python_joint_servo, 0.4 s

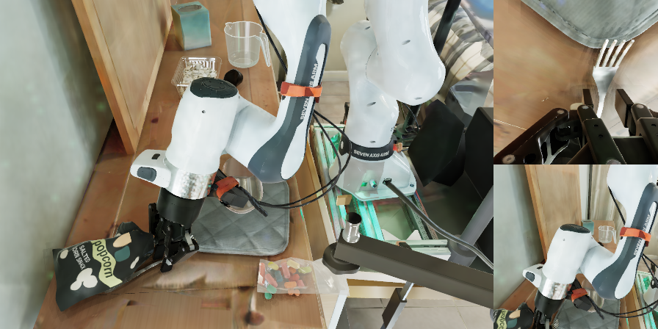R joints 24 12 10 -145 -13 179 9, 449 339 17, 31 25 -92, -63 78 0, 28. Camera 286 736 610, 1 -75 -67, -100 -2 0
arm.servo_j([0.423, 0.203, 0.179, -2.524, -0.220, 3.121, 0.155])
arm.gripper.move(0.028)

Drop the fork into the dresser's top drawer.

arm.servo_j([0.425, 0.206, 0.177, -2.522, -0.221, 3.123, 0.156])
arm.gripper.move(0.000)
